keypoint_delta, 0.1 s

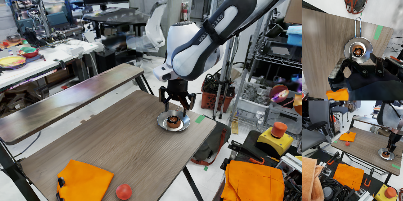R 99 496 646, 1 100 -1, 90 -1 -44, 72. Camera 562, 0 56 83, 100 0 0

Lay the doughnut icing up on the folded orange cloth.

R497525501502499500494500503
